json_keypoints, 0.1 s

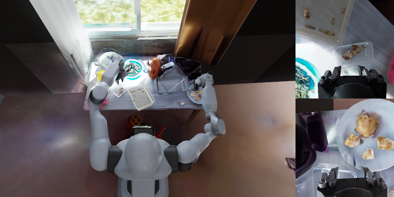R 666 -455 105, 38 3 -92, -92 -7 -38, 57. L 697 202 127, 4 8 -100, -68 73 3, 43. Camera -119 0 1317, 48 -3 -88, -2 -100 2
{"right": {"points": [620.0, -459.1, 216.0, 701.4, -452.4, 120.1, 630.5, -457.6, 90.5]}, "left": {"points": [692.4, 192.2, 246.9, 675.9, 225.2, 128.4, 718.6, 179.0, 126.3]}}

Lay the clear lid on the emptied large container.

{"right": {"points": [621.3, -438.4, 217.1, 725.4, -433.4, 139.1, 638.9, -441.7, 88.2]}, "left": {"points": [692.5, 192.1, 246.9, 676.1, 225.1, 128.5, 718.5, 179.2, 126.3]}}
